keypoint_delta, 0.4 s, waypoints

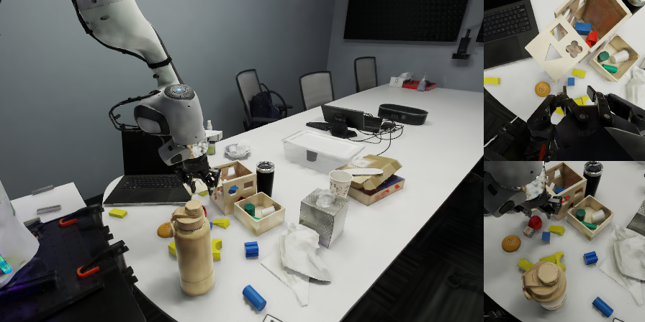R -131 464 727, 5 97 25, 98 0 -22, 53. Camera 630, 0 44 90, 100 1 0

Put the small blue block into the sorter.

R500584492501499501501499502
